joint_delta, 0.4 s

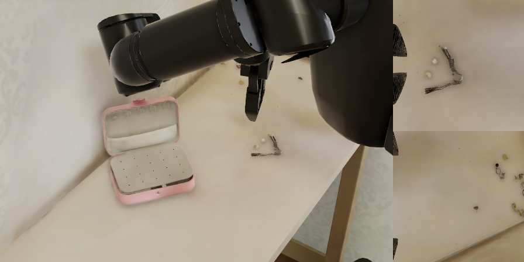R joints 36 -8 -4 -158 -5 83 7, 263 -229 92, 53 9 -84, 15 -99 -1, 92. L joints -58 30 -94 -119 -37 44 -87, 307 20 80, 0 0 -100, -66 75 0, 18. Camera -561 733 964, 64 -42 -64, -55 -84 0

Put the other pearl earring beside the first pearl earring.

done
